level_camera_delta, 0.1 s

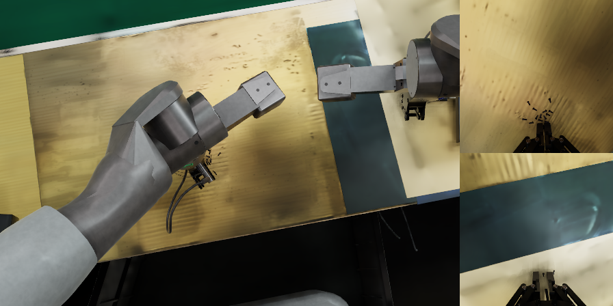R 266 956 262, 9 99 13, 1 -14 99, 10. L -55 963 154, 1 100 0, 59 -1 -81, 1. Camera 968, 0 98 18, 100 0 0

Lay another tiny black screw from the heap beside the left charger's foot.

R498486502500500500499 L496493498500501501499
